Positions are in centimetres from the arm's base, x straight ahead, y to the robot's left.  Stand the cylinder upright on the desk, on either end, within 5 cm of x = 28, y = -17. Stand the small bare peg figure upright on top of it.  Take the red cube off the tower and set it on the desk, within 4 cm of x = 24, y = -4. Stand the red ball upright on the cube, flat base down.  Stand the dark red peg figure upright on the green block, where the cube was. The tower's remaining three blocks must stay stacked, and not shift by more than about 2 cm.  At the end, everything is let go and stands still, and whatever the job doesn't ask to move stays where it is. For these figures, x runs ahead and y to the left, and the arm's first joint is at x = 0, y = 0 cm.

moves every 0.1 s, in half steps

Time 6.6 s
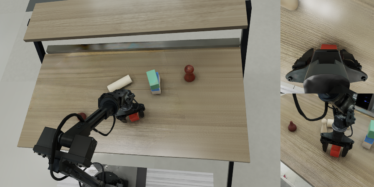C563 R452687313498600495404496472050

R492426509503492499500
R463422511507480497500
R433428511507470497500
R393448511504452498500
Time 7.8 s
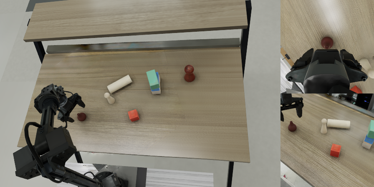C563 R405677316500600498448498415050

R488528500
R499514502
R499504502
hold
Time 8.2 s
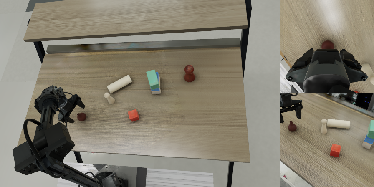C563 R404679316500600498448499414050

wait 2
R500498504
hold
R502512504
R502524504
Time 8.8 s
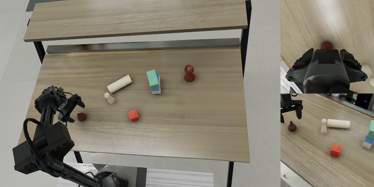C563 R404680317500600500448500414050

R504544500
R504556498
R506548494
R505532496
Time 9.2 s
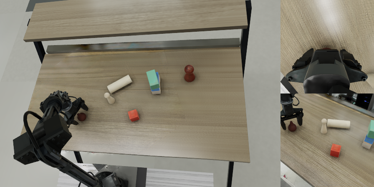C563 R403688317500600500449500414050

R503514499500502500471
R503506499500500500471
R504500498500500500482
R503500499498500499490
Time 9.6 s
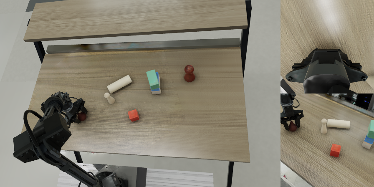C563 R403689317500600501449500414032

R504500498498500499490
R504500498500500500490
hold
R500488504
R495474509
R505448508500506500490
R516430505500510500490
R546422504505522503490
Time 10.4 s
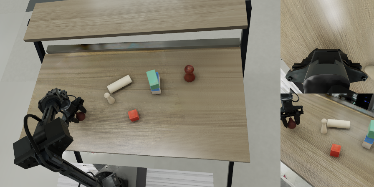C563 R406682316502600497446498416032

R576428506506530501490
R610444503506544501490
R628460500503554502490
R639474495502556501490
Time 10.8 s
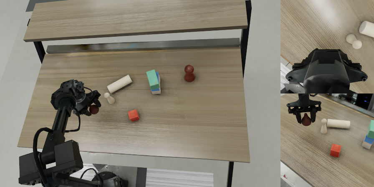C563 R425672317500600500425500434032

R641482491502556501490
R627496487502546501490
R613506486502536501490
R581522490501526503490
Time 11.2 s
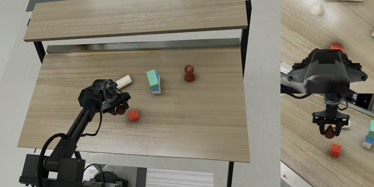C563 R447672315501600500411501455032

R553532497502520501490
R526530499502510501490
R508528498
R501516498
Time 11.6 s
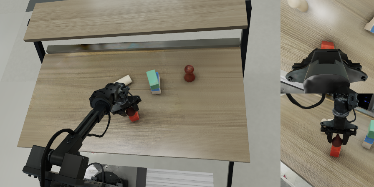C563 R452677315501600501408502460032

R500506500
hold
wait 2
R501510503
R501518503
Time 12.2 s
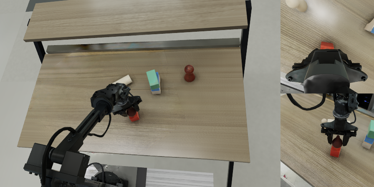C563 R453679315501600502408502460032

R500520500
R499518497
R498510499
R498504499
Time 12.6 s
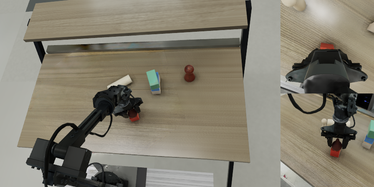C563 R453681315501600501408502460032

R498502499500502500520
R500500500500502500520
R498502499500502500514
hold
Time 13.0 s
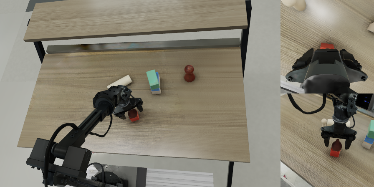C563 R453681315501600501408502460050

hold
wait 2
R500486507
R503474511
R502452508
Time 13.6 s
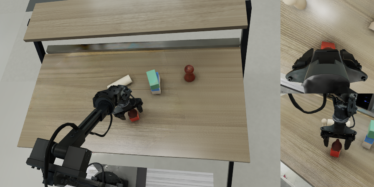C563 R453680314501600498408500460050

R501434505502504501500
R498436520499518502500
R496444535496532502500
R488466551490546505500
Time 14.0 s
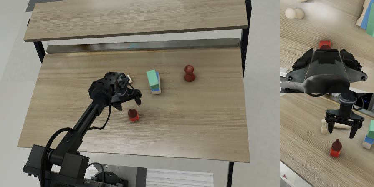C563 R453669319499600497402499480050

R483482560486558508500
R479500558481562508500
R481508551481564508500
R481510547480564509500
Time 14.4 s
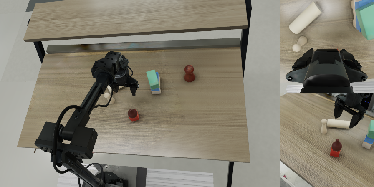C563 R450668330491599489404494528050

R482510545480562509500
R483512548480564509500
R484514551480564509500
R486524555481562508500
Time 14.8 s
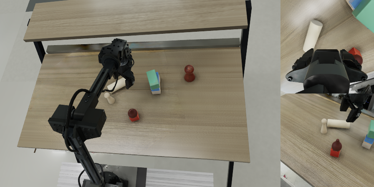C563 R447670340479597485429495571050

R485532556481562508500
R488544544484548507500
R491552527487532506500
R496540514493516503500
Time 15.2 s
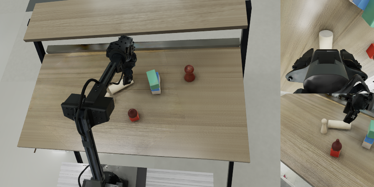C563 R445678347470594483455502589050

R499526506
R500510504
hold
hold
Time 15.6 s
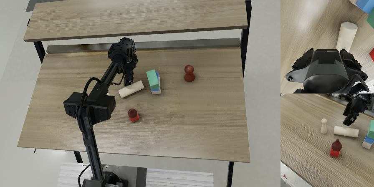C563 R445680347470594483456502590050

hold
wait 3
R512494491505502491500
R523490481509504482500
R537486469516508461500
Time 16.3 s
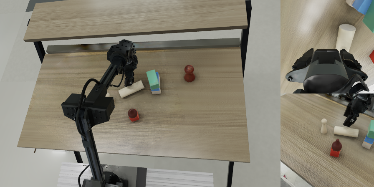C563 R447681346477597489459501591050

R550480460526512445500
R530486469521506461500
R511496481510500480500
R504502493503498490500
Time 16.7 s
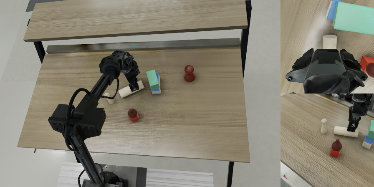C563 R453680342499600500463499593050

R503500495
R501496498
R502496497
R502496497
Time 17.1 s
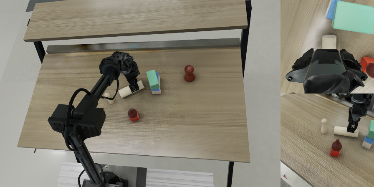C563 R453681342499600501463499593050

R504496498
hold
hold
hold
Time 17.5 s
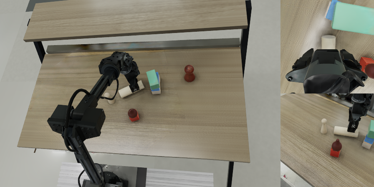C563 R454680341500600501463499593050

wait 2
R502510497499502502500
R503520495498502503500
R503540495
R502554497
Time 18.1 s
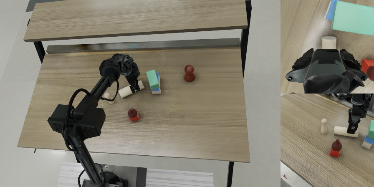C563 R454683342501600502462498593050

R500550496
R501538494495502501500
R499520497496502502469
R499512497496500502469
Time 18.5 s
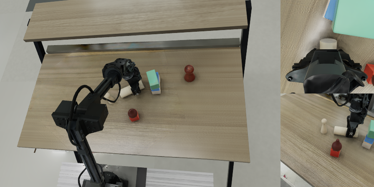C563 R453688341501600501462499593034

R499506497499500502482
R499506497499500502490
R498506499499500502490
R501506498499502502490
R499506497
R498506499
R498504499
R498504499
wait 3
R502488504
R501476510
R503440511522492495490
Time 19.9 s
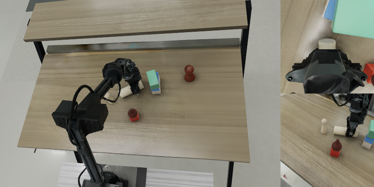C563 R453688341501600501462499592030

R504412505546486490490
R508388502567480482490
R510386499573478476490
R514396488573478472490
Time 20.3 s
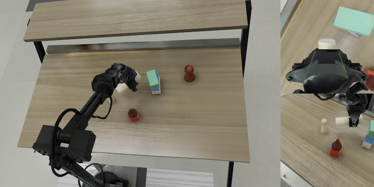C563 R454673342508590542447468579030

R519400481572480466490
R524408468570486461490
R528414461568488457490
R537428450561494448490
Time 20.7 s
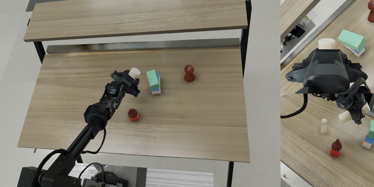C563 R458658337521557579428454552030

R548438443559502444490
R566460441549516445490
R576478448538520441490
R589504460522526443490
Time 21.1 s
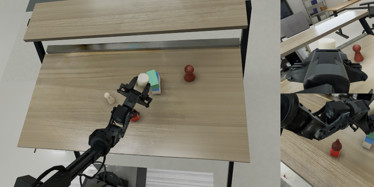C563 R471650327543512590416470545030

R595528471511530446490
R581562481498526457490
R569588490487520467490
R543590498484510481490
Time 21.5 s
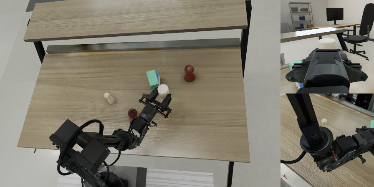C563 R484662322558497581419495558030

R523584500484504492490
R509554505490500497490
R503532507
R503510507
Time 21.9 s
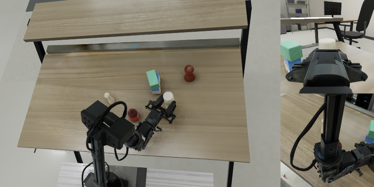C563 R486672321560502580420500560030

R502498508
R502490508
R502490508
R502492508
R502492508
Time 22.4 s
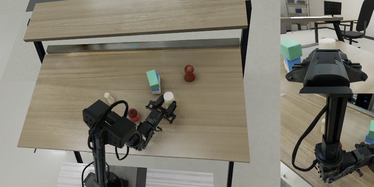C563 R486672322560501580420500560030

R500492507
R501496503
hold
hold
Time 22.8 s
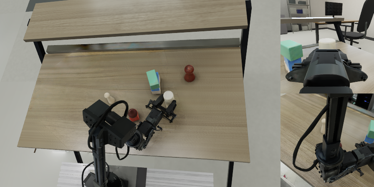C563 R486672322559501581419500559030

R504508500501502503490
R508516498502502504490
R507518497
R503518499
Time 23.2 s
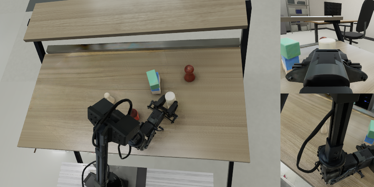C563 R487674322560501580420500560030

R500510500
hold
R498500499502500501521
R498500499502500501521
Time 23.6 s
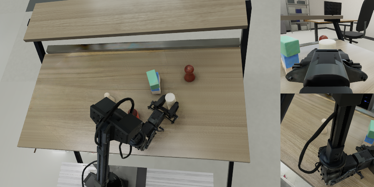C563 R487675322560501580420500560042

R498500499502500501515
hold
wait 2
R493492491
R487480483
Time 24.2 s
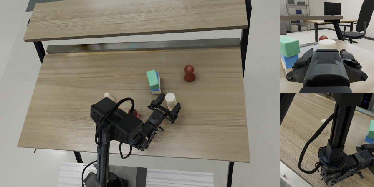C563 R487674322560500580420500560050

R478456470
R468440455500502500500
R478436470495500497500
R488438488491500495500
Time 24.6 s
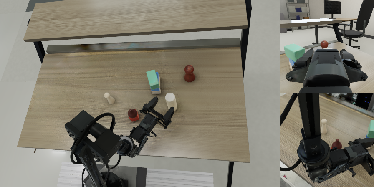C563 R483666316560504580420500560050

R507450516483498497500
R520458537474498501500
R526468546465496504500
R527472549462494510500
